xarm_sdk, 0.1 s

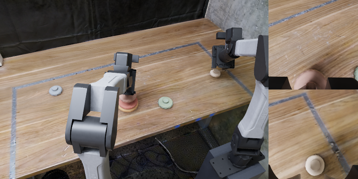R 395 -438 62, 61 -29 -74, -43 -90 0, 48. L 388 32 86, 62 -35 -71, -49 -87 0, 17. Camera -200 230 746, 65 -25 -72, -37 -93 0
right.set_servo_cartesian([395.0, -438.1, 62.1, -179.9, -42.1, -25.3])
right.set_gripper_position(550)
left.set_servo_cartesian([387.6, 31.5, 85.9, 179.8, -45.1, -29.3])
left.set_gripper_position(199)

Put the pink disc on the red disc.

right.set_servo_cartesian([395.0, -438.0, 62.1, -179.8, -42.1, -25.3])
right.set_gripper_position(543)
left.set_servo_cartesian([386.9, 32.3, 78.1, 179.4, -44.1, -28.8])
left.set_gripper_position(0)
